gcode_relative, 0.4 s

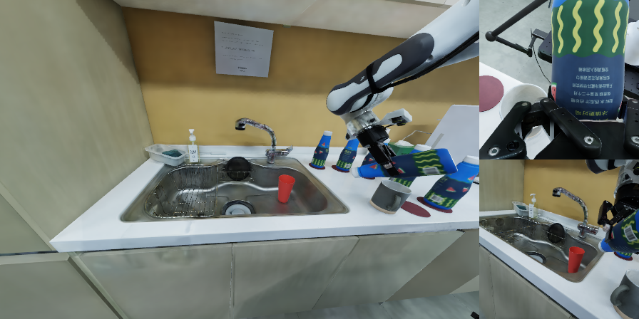R 433 -182 176, -74 -19 -64, -37 91 16, 67. Camera 122 382 379, 89 -13 -43, -12 -99 5

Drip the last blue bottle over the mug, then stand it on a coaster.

G91 G1 X-25.8 Y-42.0 Z16.1 A-2.4 B2.5 C-8.0 S27.6
